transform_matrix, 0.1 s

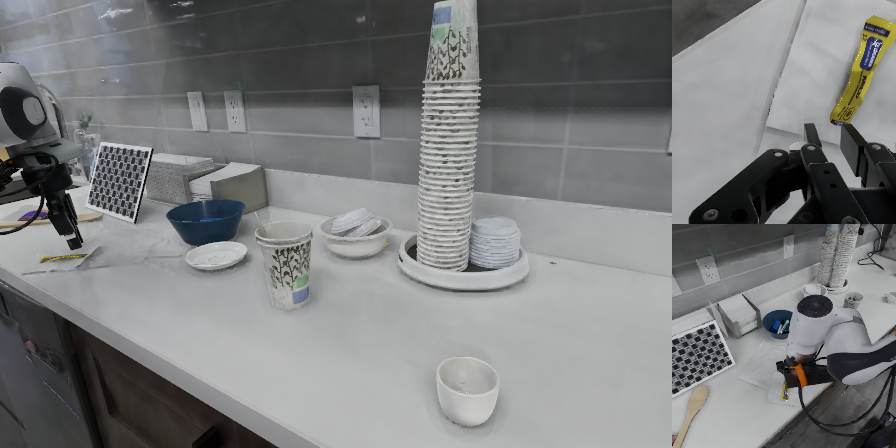R 471 379 49, 12 -1 -99, 46 89 5, 23. Camera 138 -575 349, 74 59 -33, 60 -79 -5
matrix: -0.880 0.458 0.122 0.471 0.461 0.888 -0.009 0.379 -0.112 0.048 -0.993 0.049; gripper: 0.023

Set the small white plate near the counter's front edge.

matrix: -0.979 0.144 0.148 0.503 0.113 0.973 -0.199 0.325 -0.172 -0.178 -0.969 0.051
